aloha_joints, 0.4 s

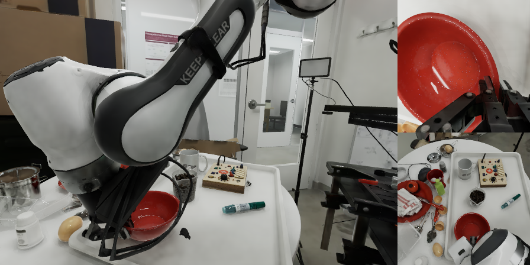R joints 13 63 15 -79 -45 123 52, 631 214 49, 1 -38 -92, -1 92 -38, 4. Camera 350 484 336, 39 -90 -19, -91 -41 2
[0.224, 1.095, 0.266, -1.378, -0.777, 2.146, 0.903, 0.05]

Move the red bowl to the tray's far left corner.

[0.227, 1.101, 0.266, -1.368, -0.773, 2.138, 0.898, 0.00]
